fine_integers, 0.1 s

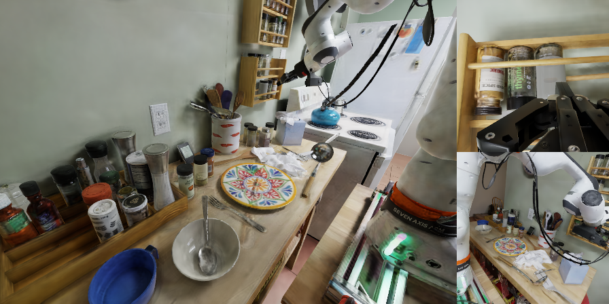R 638 -355 303, 82 2 -58, 0 100 3, 1. Camera 88 566 408, 63 -63 -46, -69 -72 4
63847,-35492,30300,141,21847,385,51

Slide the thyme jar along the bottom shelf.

65649,-42589,30535,854,21938,-333,12
